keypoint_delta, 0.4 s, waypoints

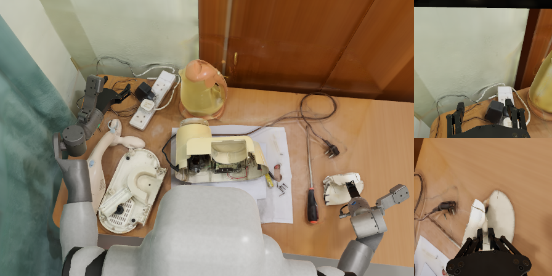R 479 1189 303, 20 79 58, 42 47 -78, 10. L -278 1055 608, 32 29 90, 94 3 -34, 72. Camera 1265, 1 93 37, 100 -1 0

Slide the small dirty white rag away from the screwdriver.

R512518478500503496491495511
